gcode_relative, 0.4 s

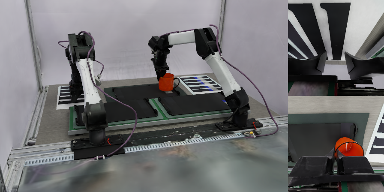R 485 -85 82, 51 -1 -86, -1 -100 1, 5. L 444 389 25, 1 -6 -100, -100 -1 -1, 64. Camera -914 343 565, 90 -22 -38, -24 -97 0

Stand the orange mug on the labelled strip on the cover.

T1 G91 G1 X-0.4 Y0.1 Z-1.8 A0.0 B-0.1 C0.0 S45.0
T2 G91 G1 X0.0 Y0.0 Z0.0 A0.0 B0.0 C0.0 S64.4
